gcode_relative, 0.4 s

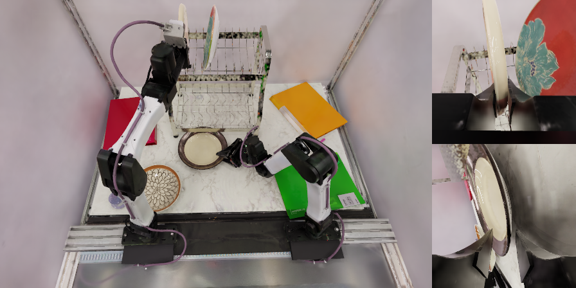R 325 24 34, 57 67 -48, -20 -45 -87, 35. L 532 151 433, 98 -20 3, -20 -98 -2, 12. Camera -185 47 970, 52 0 -85, -2 -100 -1

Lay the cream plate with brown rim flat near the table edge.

T1 G91 G1 X-0.8 Y-2.5 Z-5.0 A-0.1 B-0.1 C0.0 S20.7
T2 G91 G1 X0.0 Y-0.8 Z0.0 A0.0 B0.2 C0.0 S0.0
